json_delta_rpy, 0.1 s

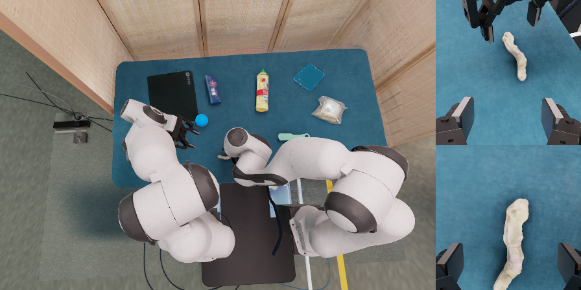R 330 95 66, 1 0 -100, -98 -20 -1, 72. L 388 269 154, -21 -68 -70, -95 30 0, 53. Camera 125 168 1183, 22 -1 -98, -5 -100 0

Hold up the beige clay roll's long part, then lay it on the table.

{"right": {"position": {"x": 0.1, "y": -0.2, "z": -6.6}, "rotation": {"roll": -0.1, "pitch": -0.1, "yaw": 0.0}, "grip": 0.81}}
